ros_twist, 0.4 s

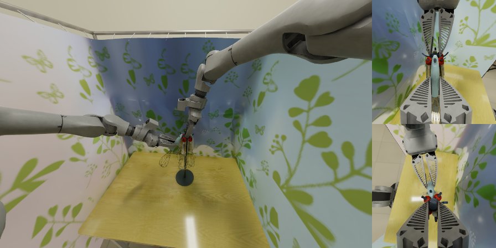R 554 17 412, 1 25 -97, 100 7 3, 26. L 537 92 355, 25 -81 -54, -96 -27 -4, 23. Base. Camera 48 23 776, 87 0 -50, 0 -100 0

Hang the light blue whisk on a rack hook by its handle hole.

right_twist: {linear: {x: 0.000, y: 0.000, z: 0.000}, angular: {x: 0.00, y: 0.00, z: 0.00}}
right_gripper: {position: 0.020}
left_twist: {linear: {x: 0.003, y: -0.010, z: -0.011}, angular: {x: -0.17, y: -0.06, z: 0.00}}
left_gripper: {position: 0.013}
cmd_vel: {linear: {x: 0.000, y: 0.000}, angular: {z: 0.000}}
